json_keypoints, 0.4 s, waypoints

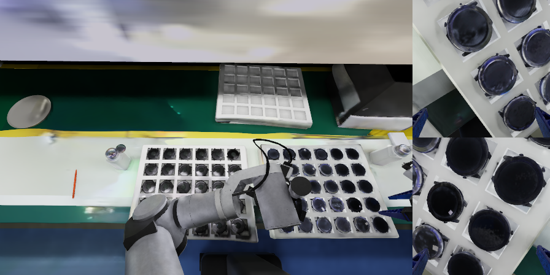R 220 -420 98, 6 38 -92, 48 -82 -31, 103. L 220 -40 98, 7 -38 -92, -48 -82 30, 103. Camera 152 199 740, 44 -1 -90, 0 -100 1
{"right": {"points": [212.5, -466.2, 208.2, 189.9, -369.7, 116.7, 249.2, -470.9, 78.5]}, "left": {"points": [211.9, 5.3, 209.1, 190.2, -90.9, 117.1, 249.7, 10.5, 79.6]}}

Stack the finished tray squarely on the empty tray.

{"right": {"points": [213.8, -477.7, 207.7, 192.3, -381.0, 116.1, 251.2, -482.4, 78.1]}, "left": {"points": [212.2, -6.3, 207.8, 190.5, -102.6, 115.7, 250.1, -1.1, 78.4]}}
